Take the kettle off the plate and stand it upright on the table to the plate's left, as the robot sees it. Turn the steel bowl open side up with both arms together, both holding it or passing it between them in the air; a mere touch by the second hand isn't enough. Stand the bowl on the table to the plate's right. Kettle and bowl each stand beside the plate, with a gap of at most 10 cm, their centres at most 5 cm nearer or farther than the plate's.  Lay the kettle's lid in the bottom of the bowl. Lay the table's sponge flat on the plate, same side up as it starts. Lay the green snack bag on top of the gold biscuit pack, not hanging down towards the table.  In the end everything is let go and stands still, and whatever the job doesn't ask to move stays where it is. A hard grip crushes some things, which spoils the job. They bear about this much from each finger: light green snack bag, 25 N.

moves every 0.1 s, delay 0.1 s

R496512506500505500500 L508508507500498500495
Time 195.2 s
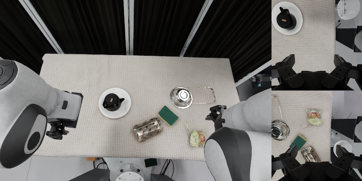C569 R568643263500600497492497400085e557555149 L445643276500600498489498401084e432555160

R492523512500509500500 L517516515500496500495
R485543522501516500500 L531530527500493500489
R479559528500522500500 L543542535499491500492
R475572532500526500491 L552552541498489500486
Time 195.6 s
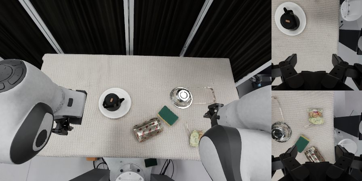C569 R565652269501600500477500403083e557552157 L452649282499600502495501400070e434552169

R474577534499528501491 L556556546498488499491
R474579536499529501494 L557556549498488499482
R474579537499529501500 L556556550498487499487
R474578538499529501500 L547556542497489498491
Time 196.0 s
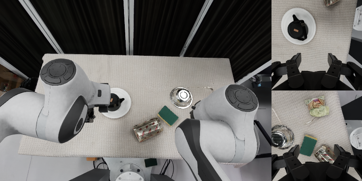C569 R559671278501600501455501411076e556549175 L465662292499600502504503400050e438549186

R474577539499529502500 L538557535497491499500
R479572534499524502500 L524550524497494499500
R485567529499518501500 L514543516498496500500
R492556520499511500500 L507528510
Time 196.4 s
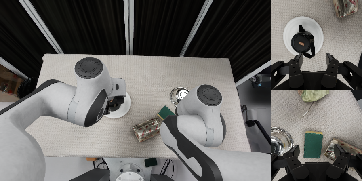C569 R552691286500600500434500425076e558550199 L474676299501600500510500401050e441548204

R496546513499506500500 L504516507
R499529509500503500500 L503507505
R501516507 L502503504
R502507506 L502502504
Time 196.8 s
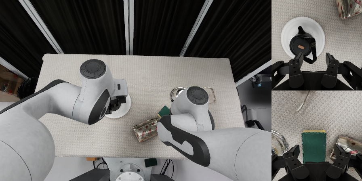C569 R551702289499600499431499428076e560553212 L475679300501600499511499401050e442549209

R502502504 L502503503
R502501503 L502503502
R502502502 L502503502
R502502501 L501503501
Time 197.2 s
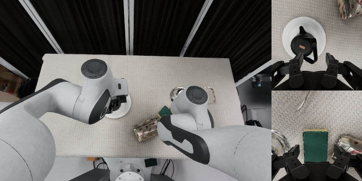C569 R551702290500600500430500428076e560554214 L475680300500600500512500401050e442549210

R501502500 L501502501
R500502500
hold
hold
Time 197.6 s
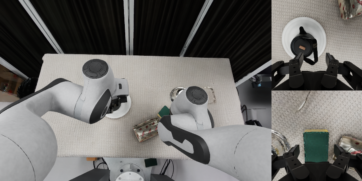C569 R551702290500600500430500428076e560554214 L475680301500600500512500401050e442549210

hold
hold
hold
R500509501 L501506499500497500485
R499519502 L503512499500494500485
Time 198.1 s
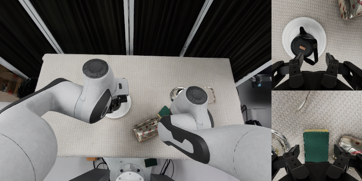C569 R551703290500600500430500428076e561555215 L475680301500600500513500401046e443550211

R499525502 L504522499500494500489
R498527501 L503530498500495500500
R498520501 L502532497
R497512501 L500532497
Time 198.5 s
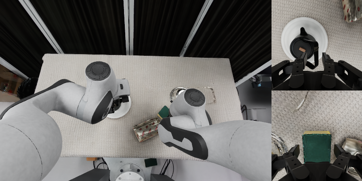C569 R552709290500600500430500428076e562557220 L476686301500600500518500402035e443551215

R498504502 L498518502
R498500502 L496504508
R498499502500500499464 L494493514500500500492
R498499501500500499464 L493487519500500500492
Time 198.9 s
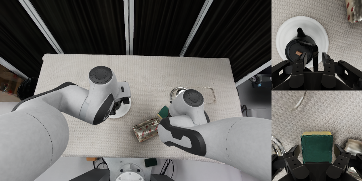C569 R551711290500600500430500428072e562558222 L477690302500600500518500402031e444552220

R498499500500500500468 L491487521500500500492
R499499499500500500477 L490488521
R500500499500500500486 L488492522498501501495
R500500498500500500488 L488495522
